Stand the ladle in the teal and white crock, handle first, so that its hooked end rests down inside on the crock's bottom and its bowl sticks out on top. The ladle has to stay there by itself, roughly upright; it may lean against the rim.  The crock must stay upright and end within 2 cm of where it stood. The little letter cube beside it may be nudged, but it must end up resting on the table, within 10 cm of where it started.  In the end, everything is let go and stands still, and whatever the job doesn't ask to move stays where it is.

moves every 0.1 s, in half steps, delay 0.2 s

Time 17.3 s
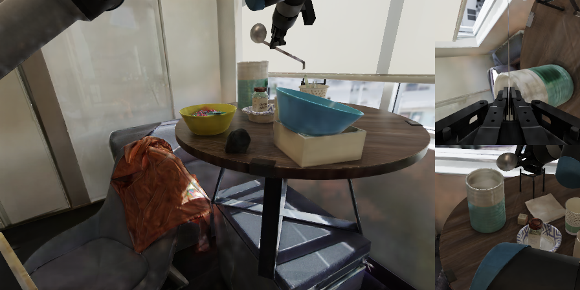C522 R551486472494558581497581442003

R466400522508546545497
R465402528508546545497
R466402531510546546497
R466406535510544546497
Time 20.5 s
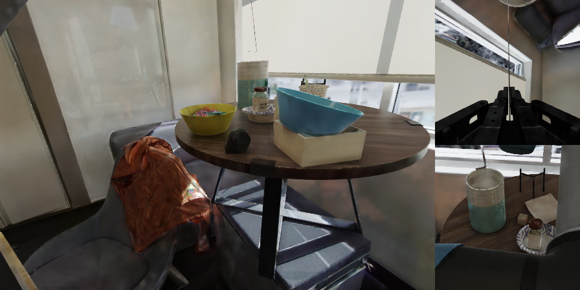C522 R534443492526553581403512523003

R503532503
R507608510497502501497
R502706514495502502497
R490790513490502502497
R488756508492502503497
R473766501489502504497
R469722495492500503497
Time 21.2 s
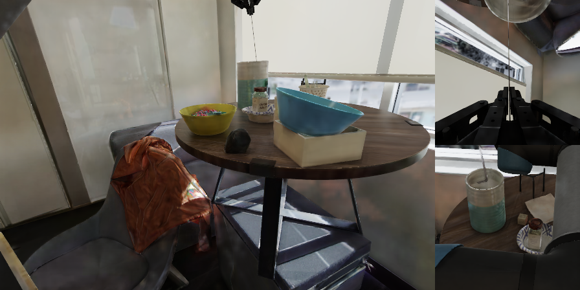C522 R534461493526555580404513523003

R474664495494500504497
R482610496
R488566497
R494540499
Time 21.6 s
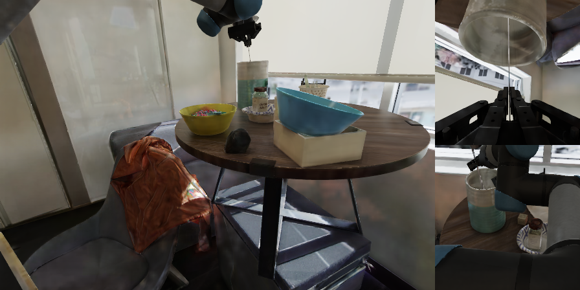C522 R531487493526557578403513523003

R498528499
R498522499
R500516500
R500512500
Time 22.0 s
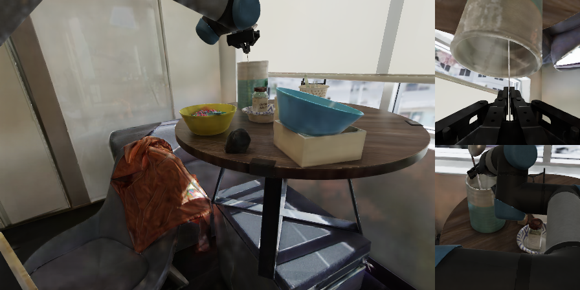C522 R530492493526558577403512523003

R500506500
hold
hold
R500496500
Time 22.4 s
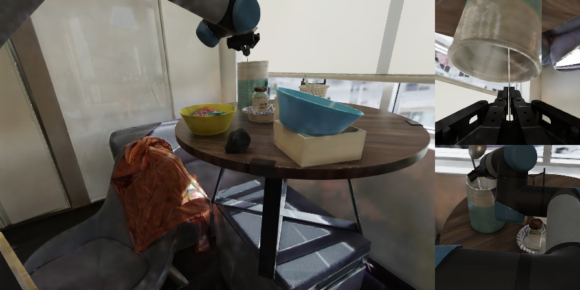C522 R530494493525558577403512523003

R500496500
R500496500
R500496500
R500496500
R500496500
R500496500
R500496500
R500496500
R500496500
R500496500
R500496500
R500496500
R500496500
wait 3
R500508500
R500518500
R500520500
R500524500
R500524500500500500514
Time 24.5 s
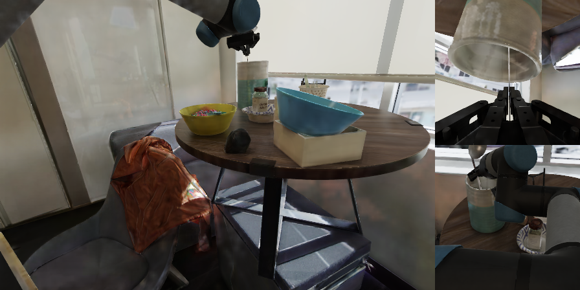C522 R530493493526558577403512523003

R500524500499500502509
R500522500499500502509
R500520500499500502509
R500520500
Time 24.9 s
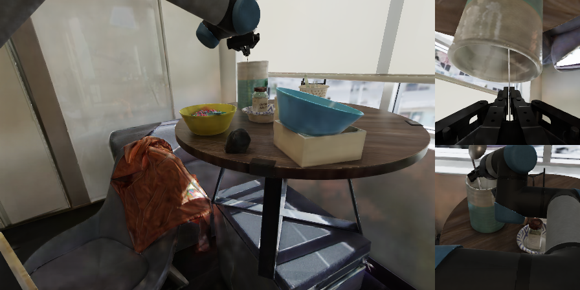C522 R530494493526558578403513523006

R500520500
R500518500
R498514499
R498510499
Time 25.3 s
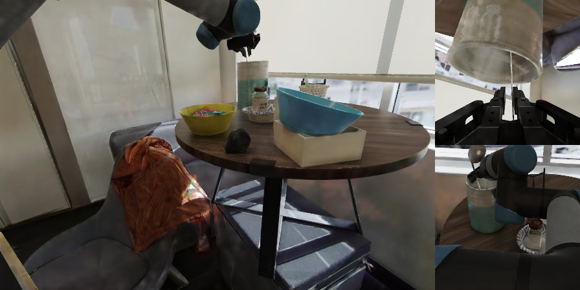C522 R530495493526558578403513523012

R500504500
hold
hold
R500496500
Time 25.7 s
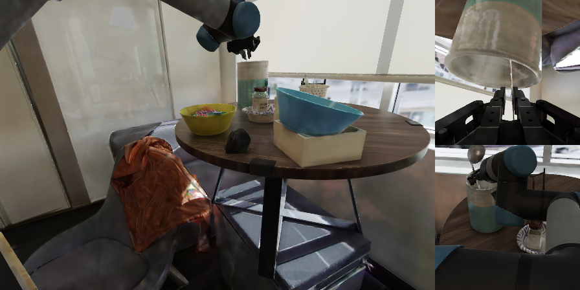C522 R530497493525558577403512523012

R495478502500500500540
R490460502500500500540
R480450504500500500540
R472442507501500498540
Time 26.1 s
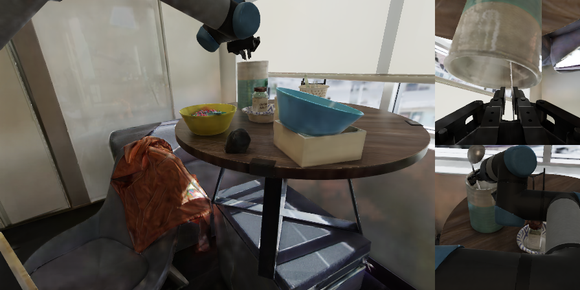C522 R530497493525558577403512523012

R465448508501500498539
R461458508501500498524
R469468505501500498509
R479476503501500498508
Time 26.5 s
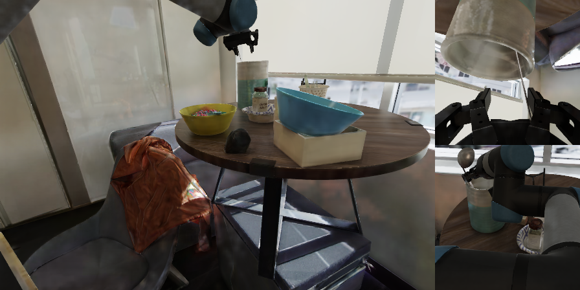C522 R527492494525558577403511523051

R484480491
R486480478
R486480467
R487480466
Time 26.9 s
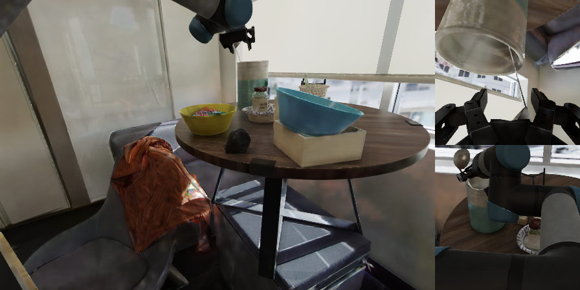C522 R524490494525558577403511523060

R491476463
R492472461
R493468457
R494464455
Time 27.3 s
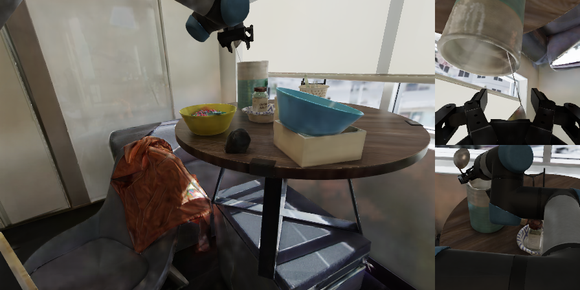C522 R522489491525558577403511523060

R494464455
R494464455
R495466458
R495472467
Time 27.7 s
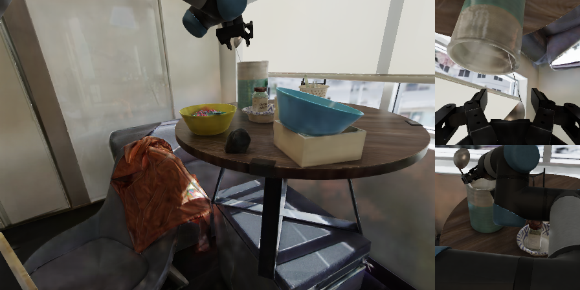C522 R522487486525558577403511523060

R493452444
R491432419
R491438428
R494450442
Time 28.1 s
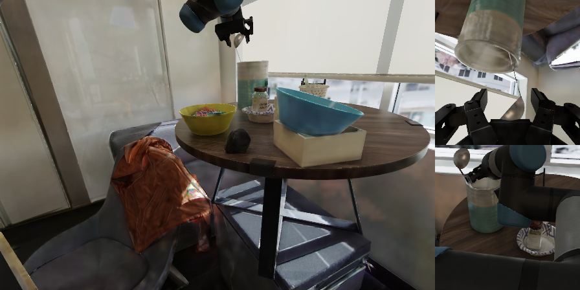C522 R521483481525558577403511523060

R495466463
R498478479
R499484488
R499488493
